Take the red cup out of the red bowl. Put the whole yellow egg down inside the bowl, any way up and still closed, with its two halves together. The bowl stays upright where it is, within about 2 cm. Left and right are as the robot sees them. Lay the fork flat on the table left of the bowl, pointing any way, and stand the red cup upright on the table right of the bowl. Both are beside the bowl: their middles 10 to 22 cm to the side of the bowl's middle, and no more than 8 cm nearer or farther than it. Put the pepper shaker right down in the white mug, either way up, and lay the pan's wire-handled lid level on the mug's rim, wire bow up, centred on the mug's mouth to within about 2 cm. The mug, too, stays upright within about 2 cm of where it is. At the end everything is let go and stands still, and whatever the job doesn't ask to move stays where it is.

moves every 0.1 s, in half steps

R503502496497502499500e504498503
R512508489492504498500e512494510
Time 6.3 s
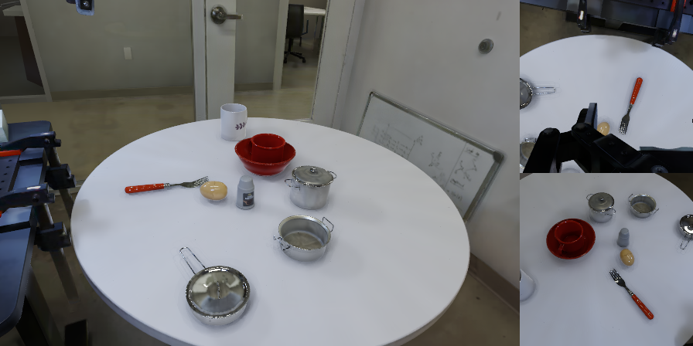C530 R434516388487599498445494584088e336412349

R526520477484508495500e526488520
R545532460473514492500e546480535
R563544448465518489500e569474549
R577556441459520486500e591470560
R590566439456522485500e613470569
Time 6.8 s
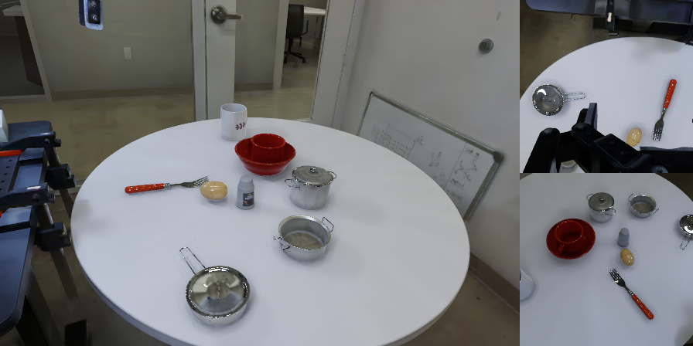C530 R441523381493598482453512587088e343409354

R600576445454520481500e636472573
R603590455456518480500e655480574
R604606470460514480500e673490569
R597624487469508480500e685504563
R588640508479504482500e694520554
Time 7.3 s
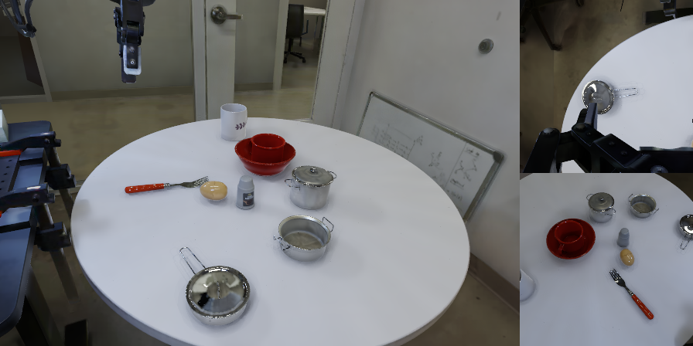C530 R456539373504591458463540584088e366407365

R572656530492502484500e696534541
R554670551501502486500e696550528
R532678569512500489500e692566516
R509682590522502495500e685578499
R484678606534502500500e674588487
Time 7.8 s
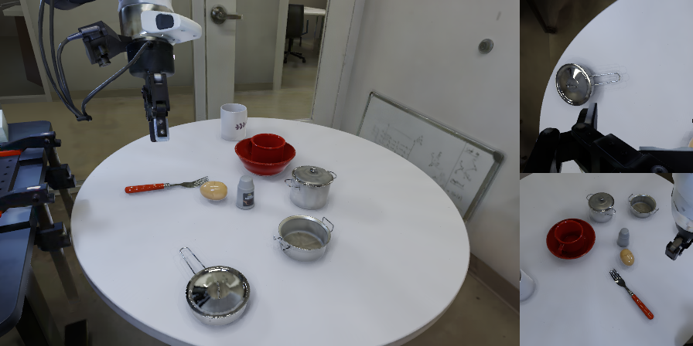C530 R460569383511591460465541584088e397415369

R465666618540506504500e658596477
R450648624544508506500e641600468
R440628627546510510500e624600464
R438606621545512512500e606596462
R440584613541512514500e589588462
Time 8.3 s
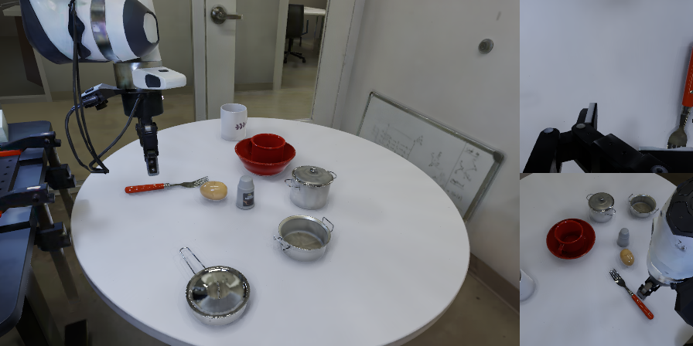C530 R448593404506599484466517592088e419430366

R448562598536512513500e569578463
R461544580530512509500e553562467
R475526556522510507500e536544474
R491514534515506503500e520528483
R503504519509504500500
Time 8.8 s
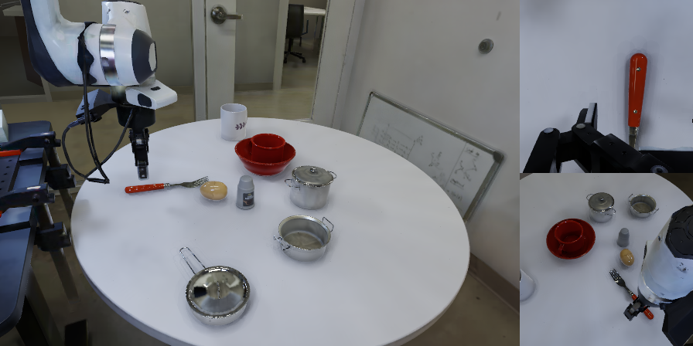C530 R440601415499600498469502595088e428439362

R507500510506504499500
R509496504
R507496505
R506496503
R505498502
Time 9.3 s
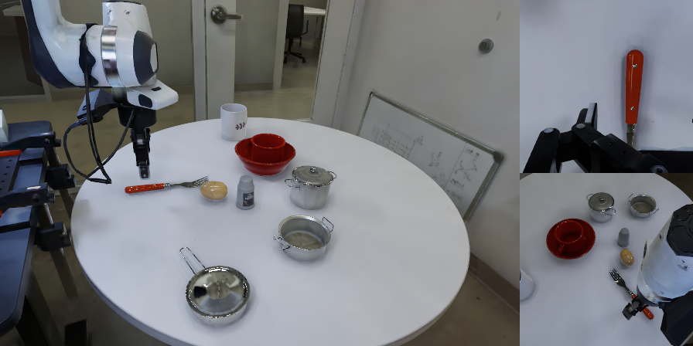C530 R441601416499600500471500596088e428440361

hold
hold
hold
hold
hold
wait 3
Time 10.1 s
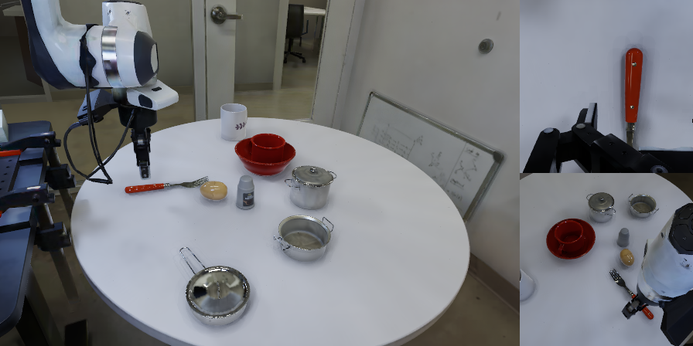C530 R441600416499600501471499596088e429440361

R504514498499500498460
R506528499499500498460
R504544495498500501460
R502558492498500501468
R500556491498500501478
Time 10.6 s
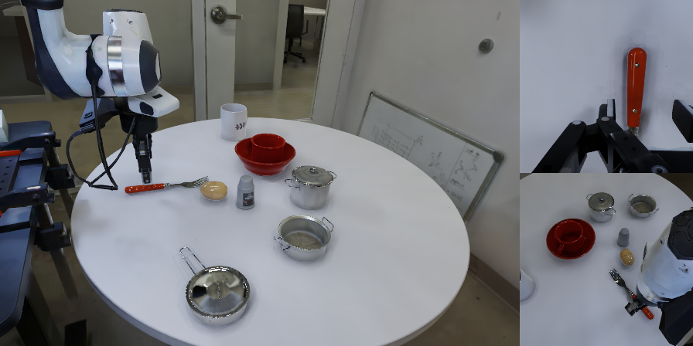C530 R442605416500600501471499596053e431444360

R498550492498500501487
R498534496
R501520497
R504510498
R504504495
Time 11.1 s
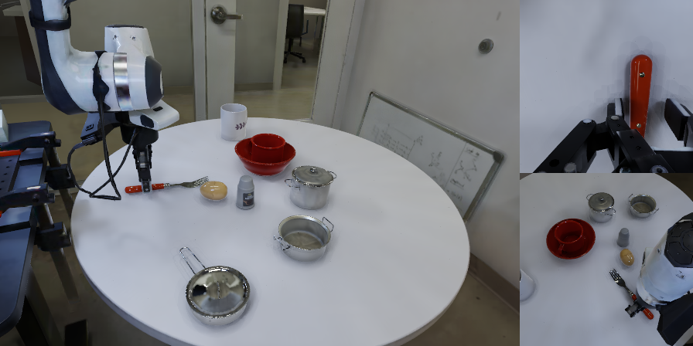C530 R441610416499600502472498596045e434449360

R504502495
R502502495
hold
hold
R501496497
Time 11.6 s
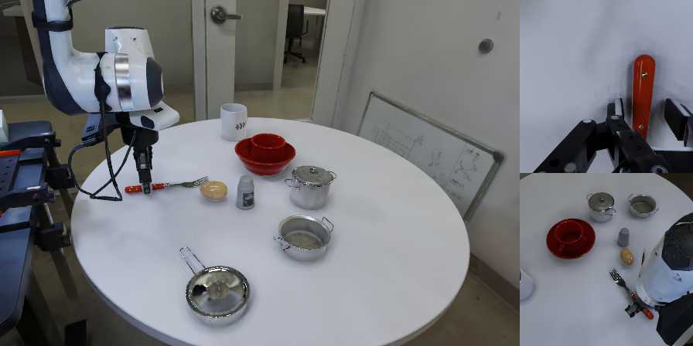C530 R441611416499600500471499596045e434449362

R501496497
R502496499
R502494499
R502494499
R500494500
R500496500
R497496499
R497498499
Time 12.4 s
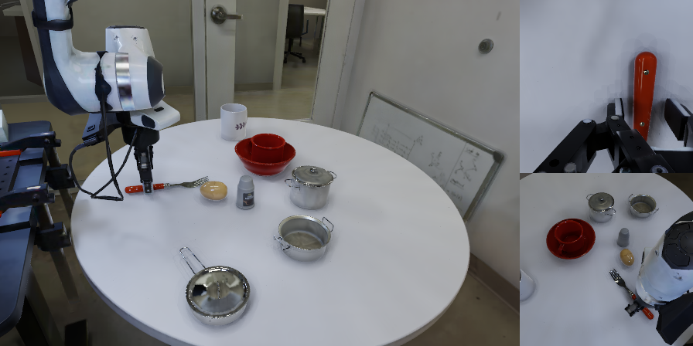C530 R442610416500600501471499596045e434449362

R497498499
R495498498
R495498498
R496498497
hold
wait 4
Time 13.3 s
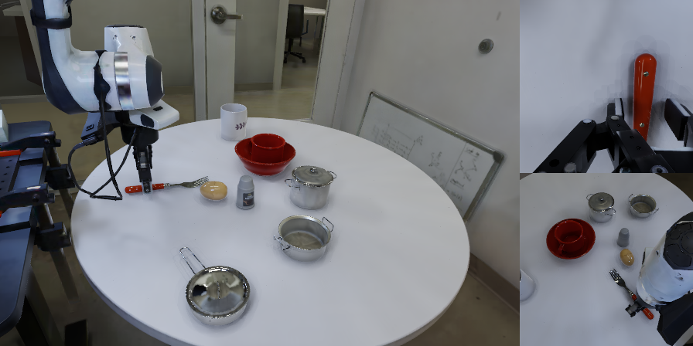C530 R441610415500600500471500596045e434448362

R500502500500500500460
R500502500500500500460
R500502500500500500460
R500502500500500500468
R495488498500500500478
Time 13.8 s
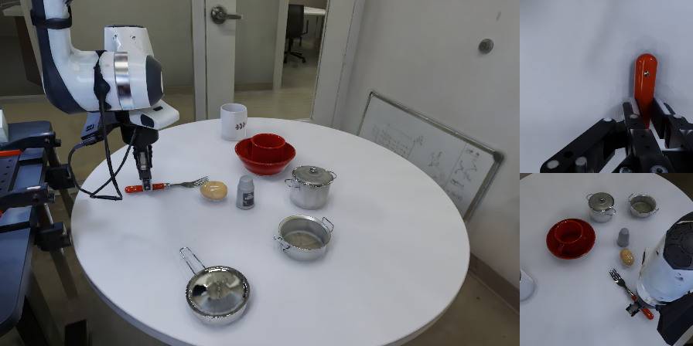C530 R441610415500600500471500596018e433448362

R491472496500500500483
R496436500500500500483
R501404506500500500483
R530384540499494498490
R557376569496488497490
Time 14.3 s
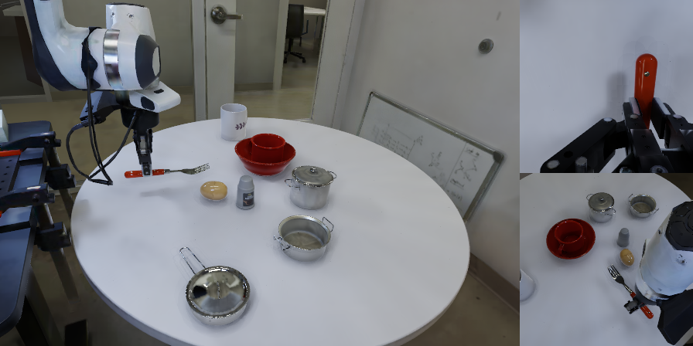C530 R443599419498600502472497596017e429441361

R584404603495482496490
R599434622494478497490
R607468638495474498490
R614494650496474502490
R616514663498474505490
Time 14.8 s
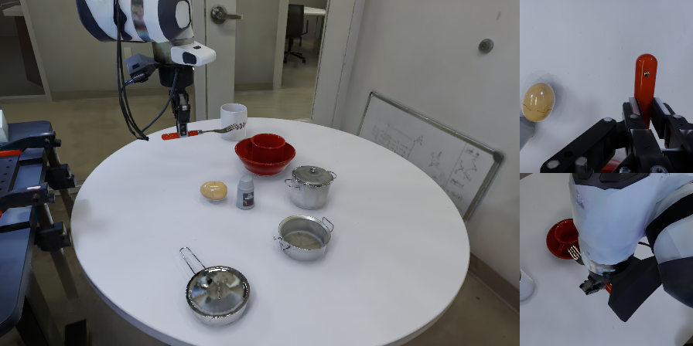C530 R461584441503600500460501592017e426438367

R615526670498474508490
R611550667498478510490
R608570660498480510490
R587600630498486510490
R567622600498492510490
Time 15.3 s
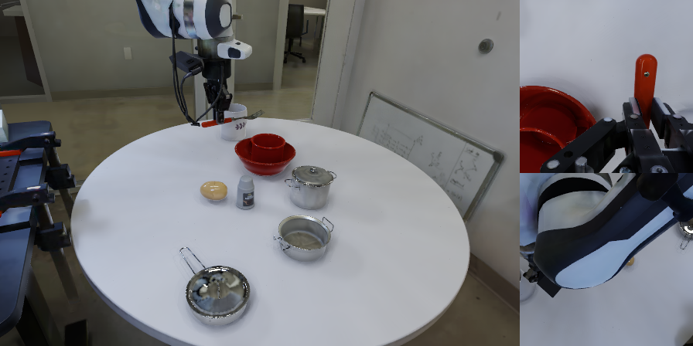C530 R480588467503600501449501586017e435455378

R541628560498496510490
R523624531498498508490
R514602513497498506490
R509580504
R509560504
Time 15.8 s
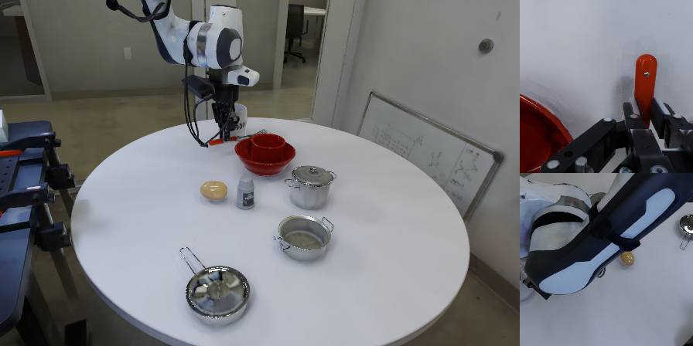C530 R482604472499600501449499586017e439471385

R506548503
R506540503
R504538503
R504534503
R504532503
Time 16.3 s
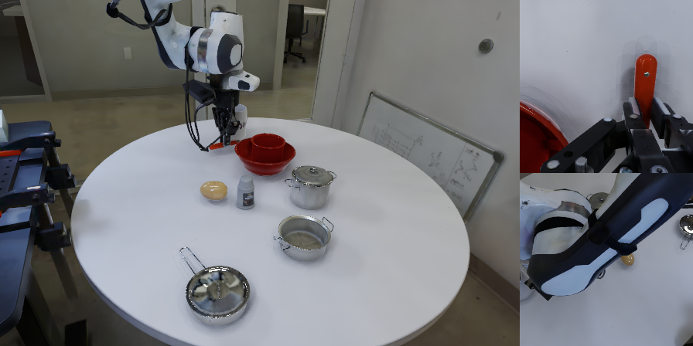C530 R482607472499600501449499586017e439473385

R505528504
R505528504
R502524504
R502518504
R501508502
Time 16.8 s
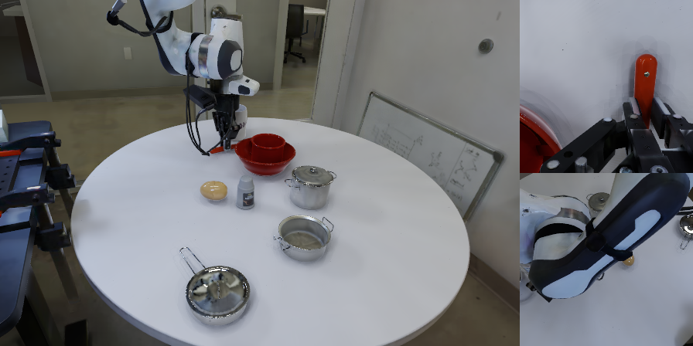C530 R483610473500600500448500585017e439476387

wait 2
R498502496
R498502496
R498502496
R498502496
R498502496
R498502496
R498502496
R498502496
R498502496
R498500496
R498500496
R498500496498500501515
R498500496498500501515
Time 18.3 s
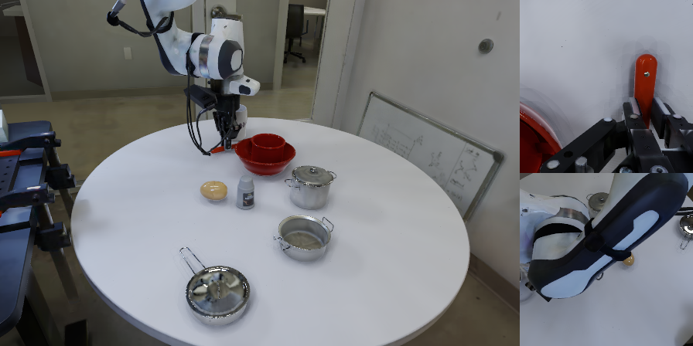C530 R483610473500600500448500585021e439476387

R498500496498500501515
R500496500500500500508
R501482502
R500470500
R497446495
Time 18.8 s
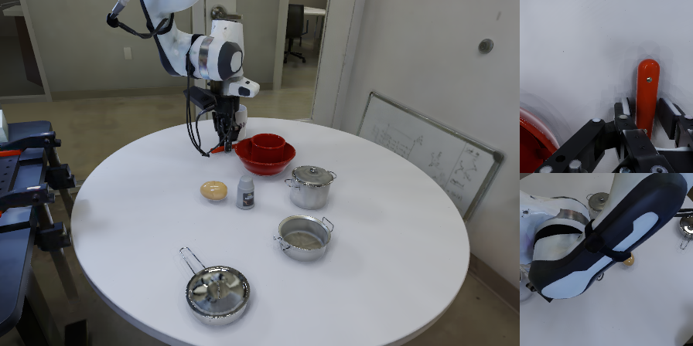C530 R483611472499600499448500585033e439476386

R495422491
R497392468
R498370445500496500500
R507372401498490501505
R513382362498484501505
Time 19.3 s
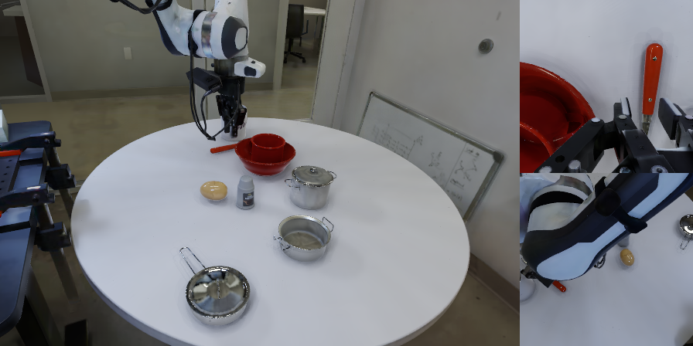C530 R488596467501600501446500584036e439467379

R515410331497480504510
R513434315497476504506
R509450312500472504511
R507458317502470504506
R508460331503472501510
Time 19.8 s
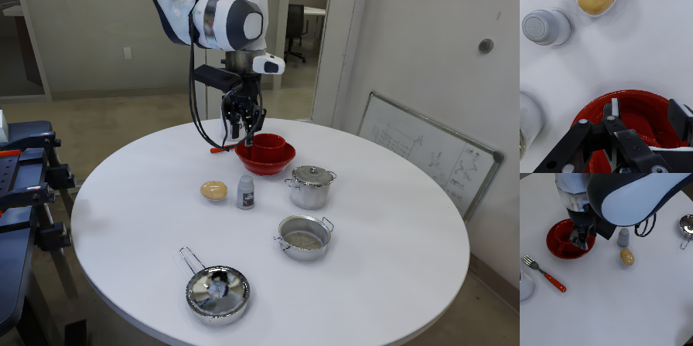C530 R496587434499600498433501574050e437455358

R512462340504474500505
R512470360504478498506
R512480378504482498500
R505502416504488498500
R501520447505492497500
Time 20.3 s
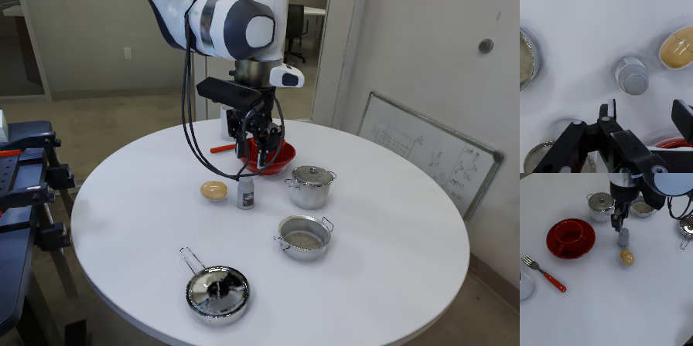C530 R501587407498600498425500567057e433452343

R496536480504494495500
R491546500504496495500
R490550512505498497500
R492548515505500497500
R499538514507502496500
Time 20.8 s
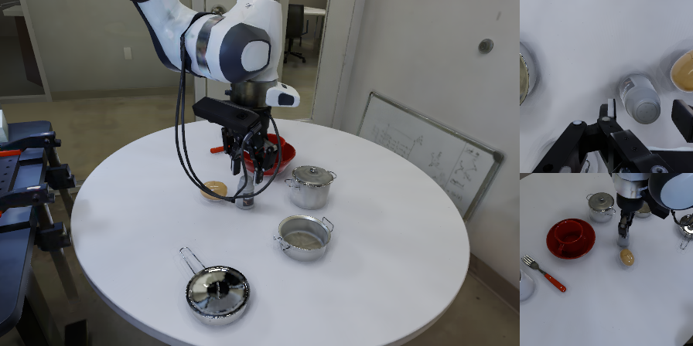C530 R499595404497600498423500564057e434456342

R503530514506502494500
R507516512506504494500
R507506512504504495500
R509500513504504495500
R509496513503504494500
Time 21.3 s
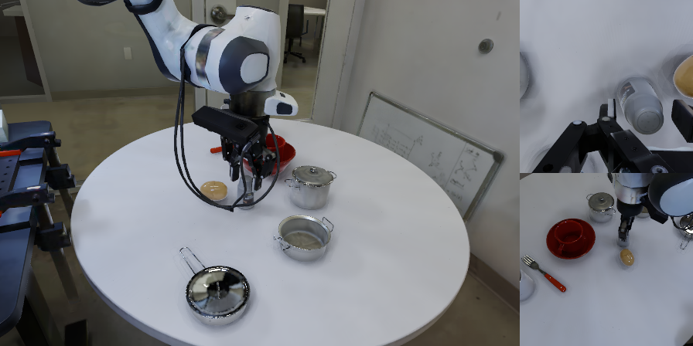C530 R499599404497600498423499564057e435458342

R507496512503504494500
R507496512503504494500
R505496509503504496500
R502496504
hold
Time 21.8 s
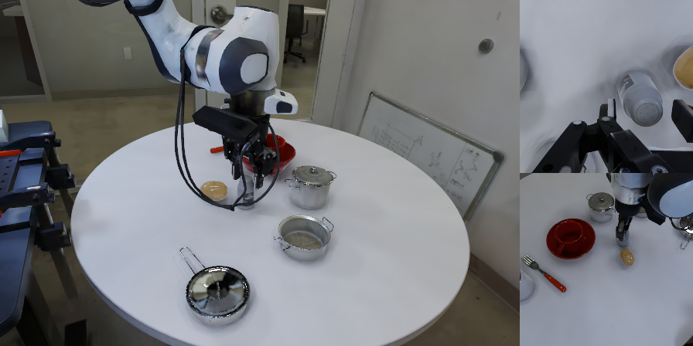C530 R500599406499600500424499565057e436458343

R499496498
R499496498
R498496496
R496496497
R496496497
R496496497
R496496497
R496496497
R496498497
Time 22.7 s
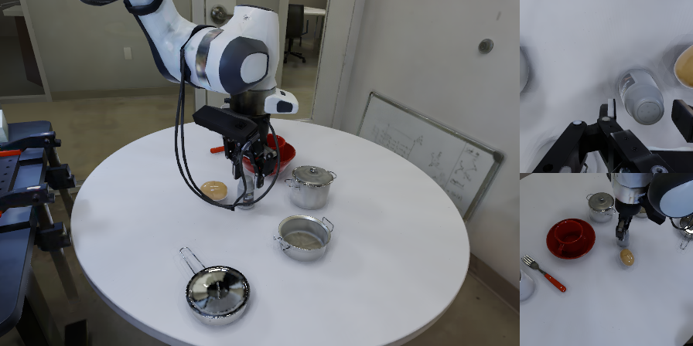C530 R500598406500600500424500565057e436458343

R497498499
R497500499
hold
hold
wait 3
R500500500500500500460
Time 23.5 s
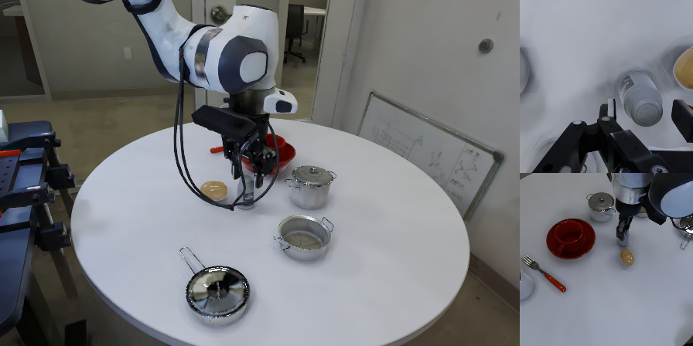C530 R500598405500600500424500565056e435458343

R500502500500500500460
R500502500500500500460
R501502502500500500460
R496488500500500500466
R490476498500500500470
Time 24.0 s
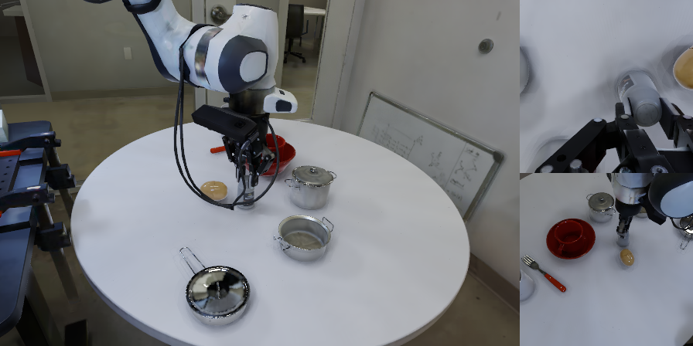C530 R499598405500600499424500565031e435457343

R489442497500500500470
R488412499503500501470
R488374515
R485352526
R478358561
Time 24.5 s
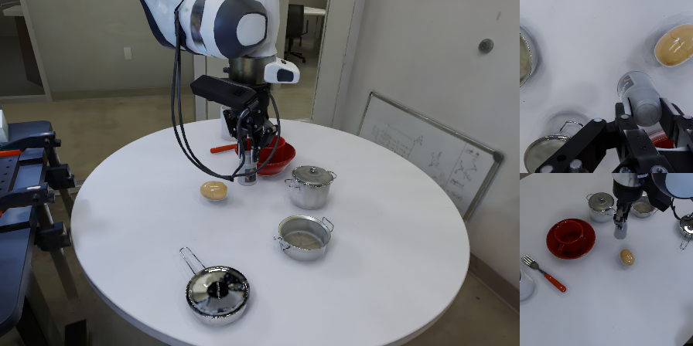C530 R500582410501600502425499567031e431448343

R477374594495496503490
R475416629495494503490
R476450651496496505490
R480476662
R486488666
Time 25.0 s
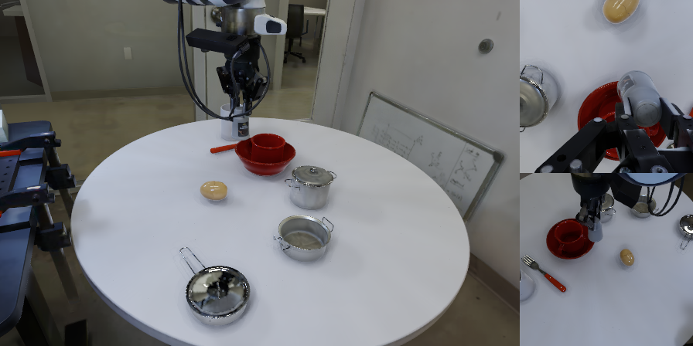C530 R494567435502600500423502564031e429442355

R492496669
R495504670501504506490
R497510669501504506490
R498514671501504506490
R499516666499504507490
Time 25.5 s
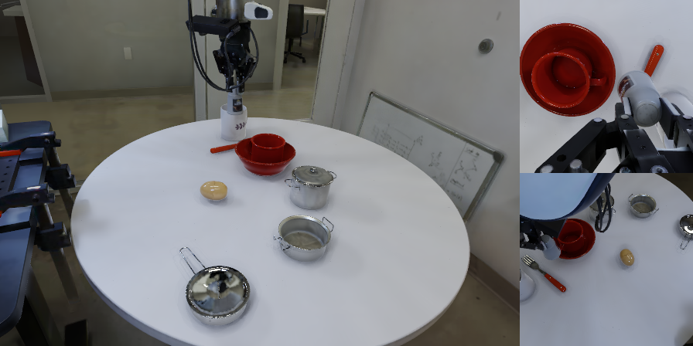C530 R489565468503600500423503564031e433448374

R500518663499504507490
R504520648500504509490
R506524630500506509490
R510532604498506510490
R513538584498506510490
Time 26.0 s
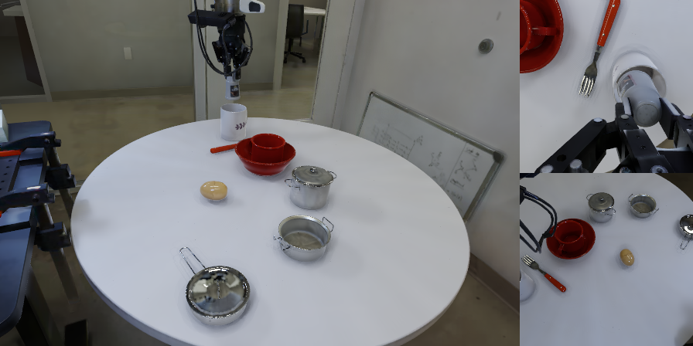C530 R486564494504600500423503563031e433459392

R514544552498506510490
R514548527498506510490
R515542503498504510490
R516534492498504508490
R516526487498504508490
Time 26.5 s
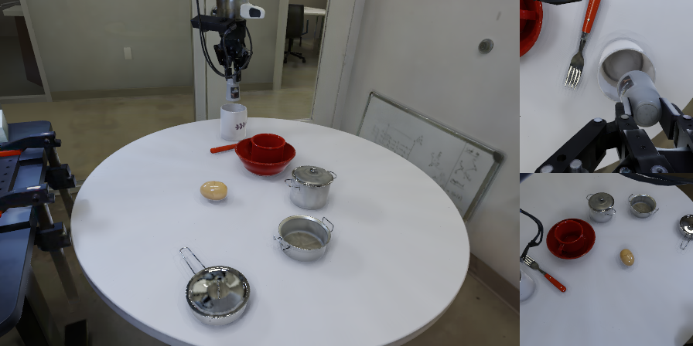C530 R486568501503600501423501564031e432465398

R513522486497502506490
R511520487497502506490
R509520486497502506490
R508520489497500506490
R504514495
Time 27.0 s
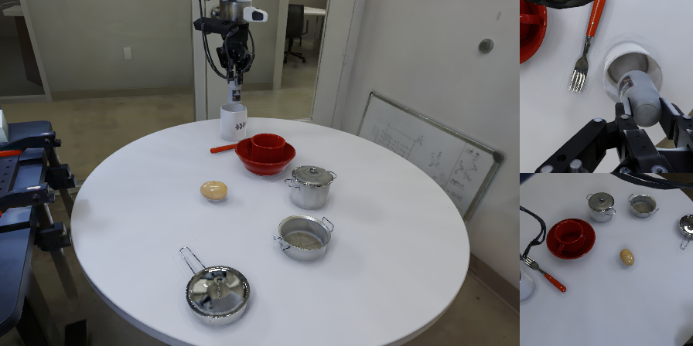C530 R487570499501600499424501565031e433467399

R502508499
R497500504
R496496505
R495494503
R498494501
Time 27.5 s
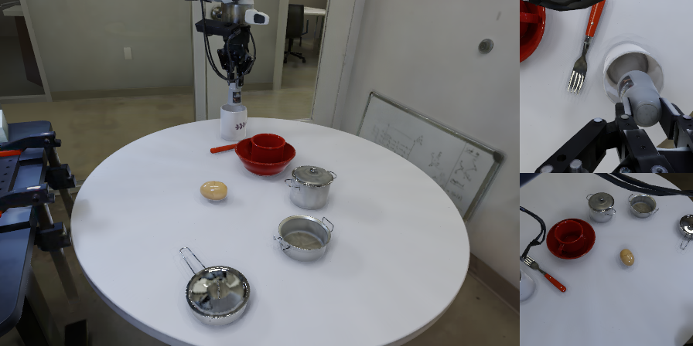C530 R488571500500600499424500565031e433469399

hold
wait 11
R501514497
R502530499
R503558501
R502582504
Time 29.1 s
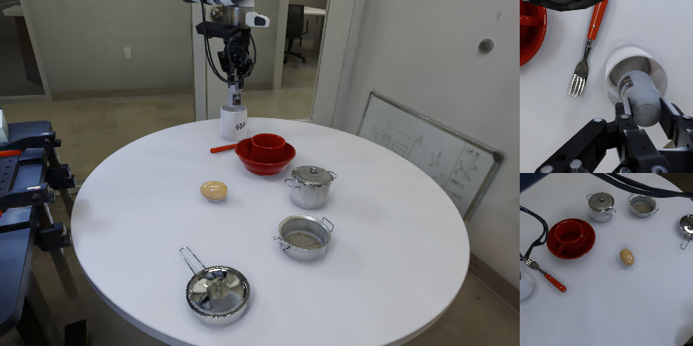C530 R487574498499600498424500565031e433470399

R503602510
R507612517
R510602519506500494490
R513590520506500494490
R513568520506500494490
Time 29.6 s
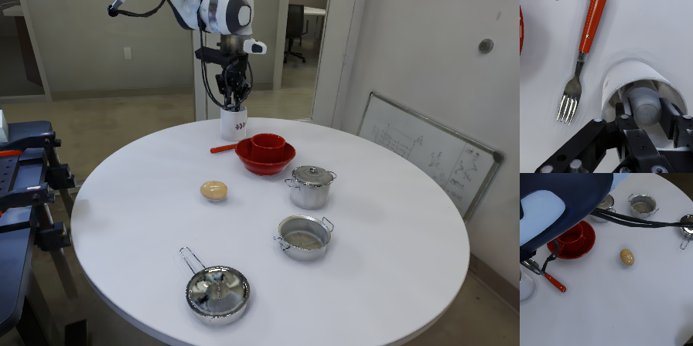C530 R486590497496600497424499565031e434479401

R515552519505500493490
R515538519505500493490
R514532518504498491490
R514526518504498491490
R513524516504498491490
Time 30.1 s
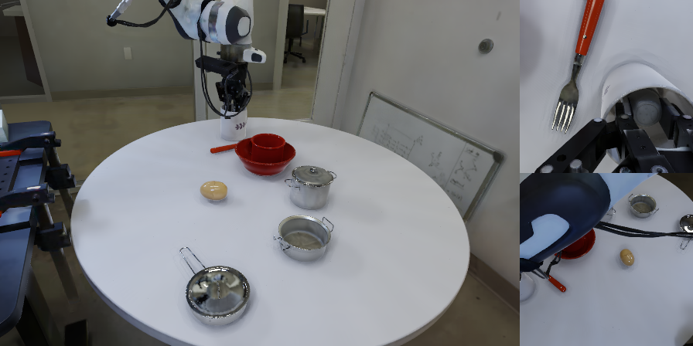C530 R486595497496600498424499565031e434482402

R513520516505500493490
R513518516505500493490
R513516516503500494490
R513514516503500494490
R511514517503500494490
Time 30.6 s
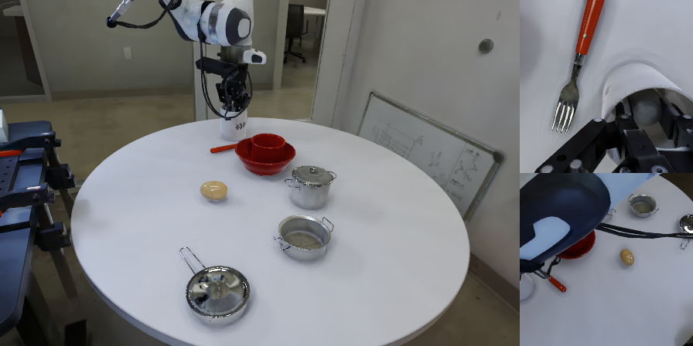C530 R486596497497600498424499565031e434483402

R511514517503498494490
R508512516503498494490
R506510511
R503510505
R503510501
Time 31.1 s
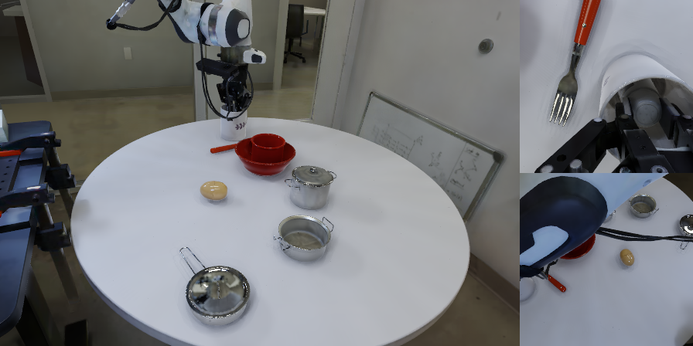C530 R487596499499600499424500564031e433484403

R502510499
R500508500
R500508500
R499506498500502500514
R499502498500502500508
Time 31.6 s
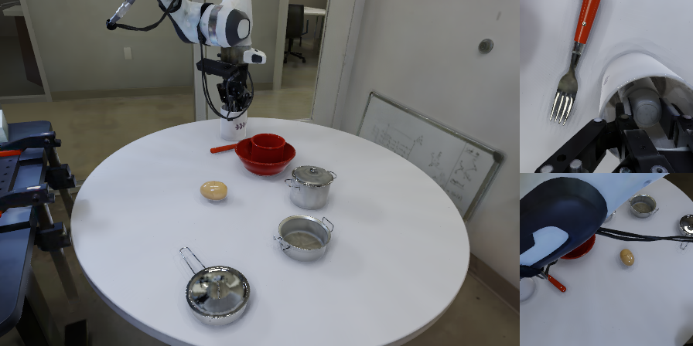C530 R487596499500600500424500564031e433484403

R499502498500502500508
R499502498500502500507
R498494496
R498486496
R494472494
R494458492
R494436492
R493416490
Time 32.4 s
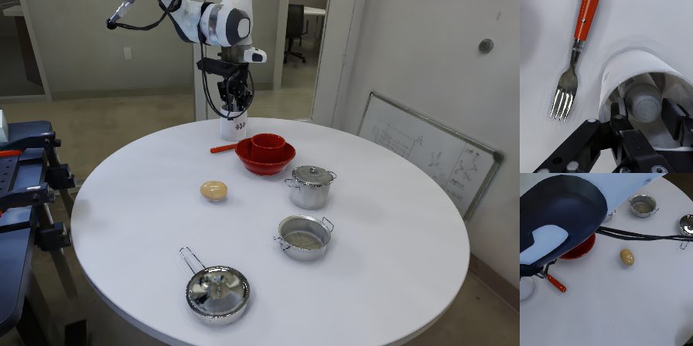C530 R488595500500600501424500565039e433483402

R497400477
R497392461
R514404416495506503500
R529418376493510504500
R544442339492516506500
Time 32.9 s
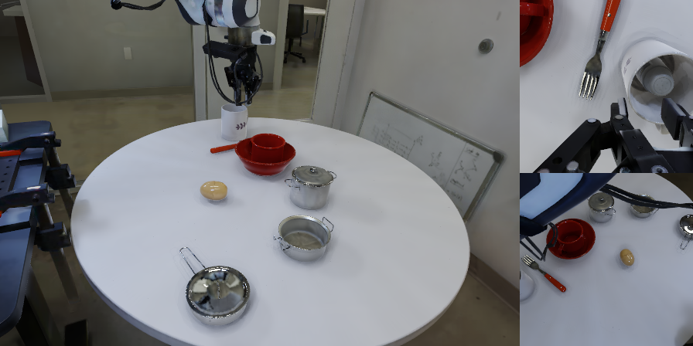C530 R496582493503600502426500567039e436475395

R549460320493522508500
R548472318495524507500
R547476324497526506500
R544478336498524505505
R545480342500524504505
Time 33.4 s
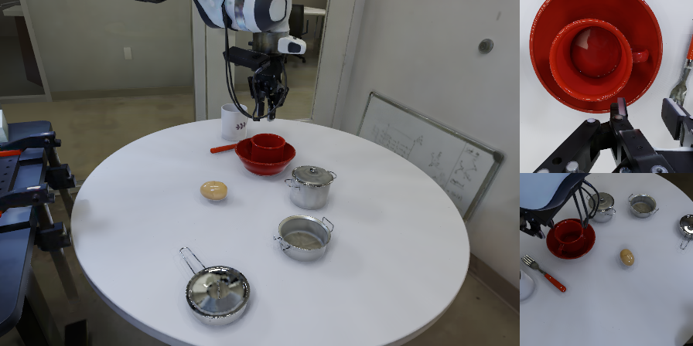C530 R512582462501600500437500577041e440469377

R540488359499520503500
R537494374499516503500
R519512408497508504500
R507526440
R489536472
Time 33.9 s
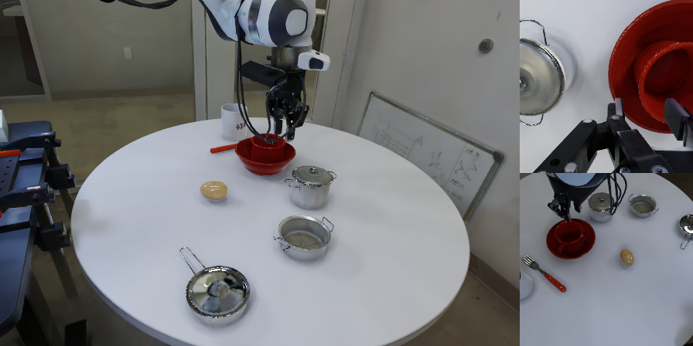C530 R521586441502600499444502583044e442469368

R483544493
R483546502
R486546503
R492536502
R496526500
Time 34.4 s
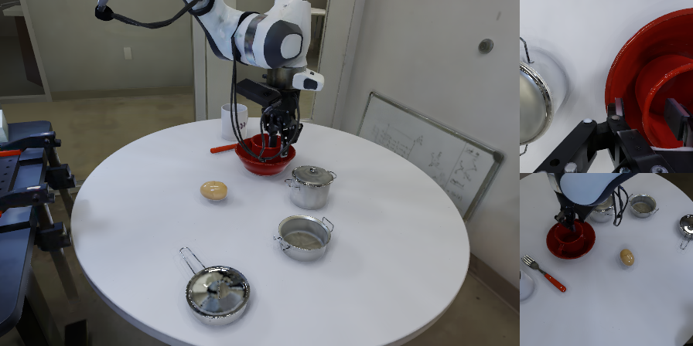C530 R518596440500600500444500583044e442474368

R498510501
hold
R503490501
R503488501
R502488499
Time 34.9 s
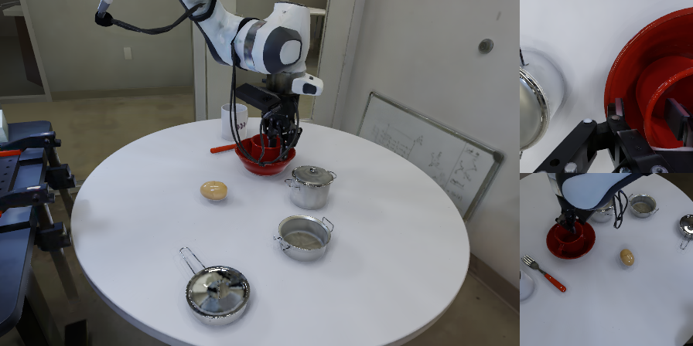C530 R519598441500600500444500583044e443475368

R499488498
R497490499
R496490497
R496490497
R496492497
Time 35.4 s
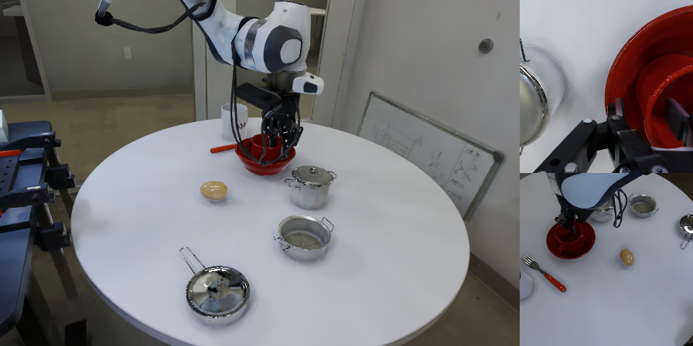C530 R519597441500600500443500582044e443475369

R495492498
R494496497
R492498498
R491500496
R491500496
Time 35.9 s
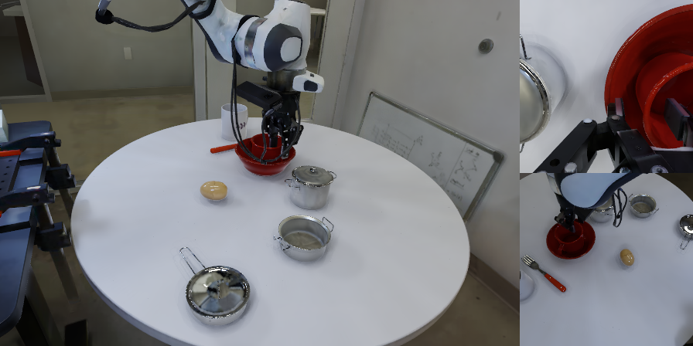C530 R519597441500600500443500582044e443475369

R494500497
R495498496
R498498496
hold
hold
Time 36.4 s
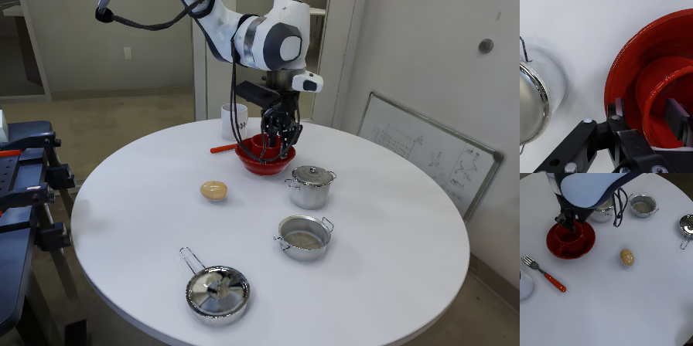C530 R519596440500600499443501582044e442474369

hold
hold
hold
hold
R498500501503502501460
R499498503503502501460
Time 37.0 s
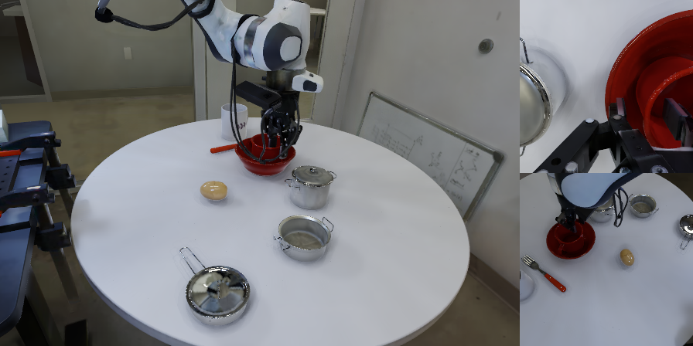C530 R518596440500600499443500582036e442474368

R501498502502502499460
R501498502500500500469
R501500502500500500479
R501500502500500500488
R496488497
